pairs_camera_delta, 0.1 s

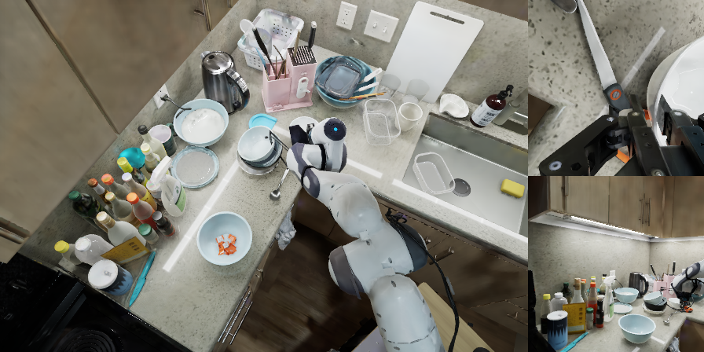R 180 -129 1347, -10 3 99, -20 -98 1, 18. Camera 1331, 0 -46 -89

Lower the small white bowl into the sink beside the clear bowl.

position x=-3 y=-5 z=-1 rotation rx=+0.5 ry=-0.1 rz=+0.0 grip=-18
